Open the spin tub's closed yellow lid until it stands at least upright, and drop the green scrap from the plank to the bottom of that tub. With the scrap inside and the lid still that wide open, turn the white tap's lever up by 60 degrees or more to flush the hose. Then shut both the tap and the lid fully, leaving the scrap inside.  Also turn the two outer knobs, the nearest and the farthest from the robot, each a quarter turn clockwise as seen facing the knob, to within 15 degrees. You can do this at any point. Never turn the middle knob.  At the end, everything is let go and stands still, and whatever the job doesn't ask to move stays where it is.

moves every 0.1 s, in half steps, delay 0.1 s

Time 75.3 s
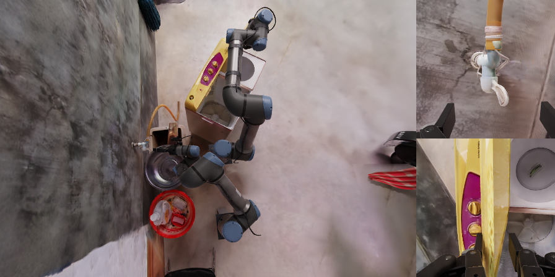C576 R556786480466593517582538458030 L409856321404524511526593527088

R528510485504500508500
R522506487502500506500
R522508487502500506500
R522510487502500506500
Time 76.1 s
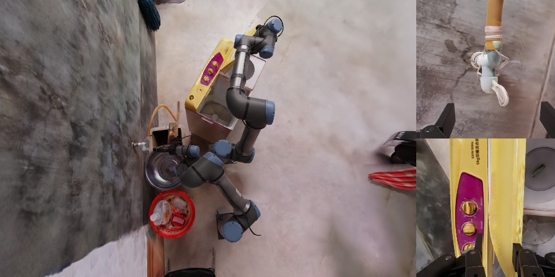C576 R565790475459589521579546459030 L409856321404524511526593527088

R526516485504500508500
R522512489504500506500
R520514490502500504500
R520516490502500506500
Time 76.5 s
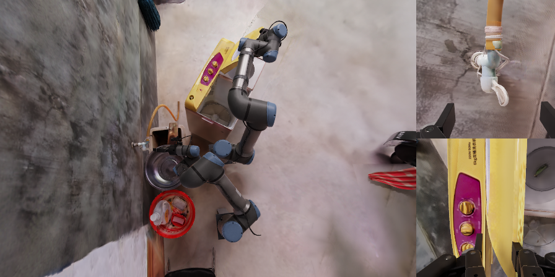C576 R569793473456587523577550460030 L409856321404524511526593527088

R522520487502500506500
R524522487504500508500
R524522487504500506500
R524522487504500508500
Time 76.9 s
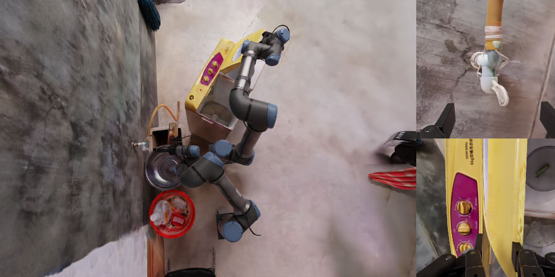C576 R573796471452584525575554461030 L409856321404524511526593527088

R522522487502500506500
R520520490502500506500
R518520492502500506500
R518522492502500506500
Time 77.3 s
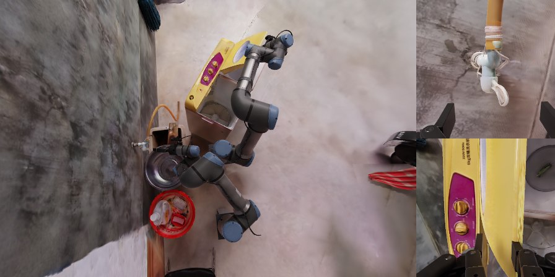C576 R577799469449582526573557462030 L409856321404524511526593527088

R520526490502500506500
R522526489504500506500
R522526489504500508500
R520526490504500508500
